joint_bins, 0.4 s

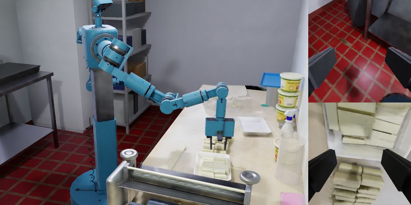R joints 147 -64 105 50 1 -111 -96, 435 -779 81, 0 0 -100, -91 41 0, 64. L joints -79 -89 105 -100 18 45 -21, 519 420 -71, 72 1 -69, 0 -100 -1, 72. Torso joints 345. Base. Head -46 49. Camera -398 -2076 876, 33 88 -34, 94 -35 0

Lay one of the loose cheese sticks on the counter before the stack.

127 130 129 114 129 143 125 226 128 128 128 128 128 128 128 255 128 128 128 128 128 128
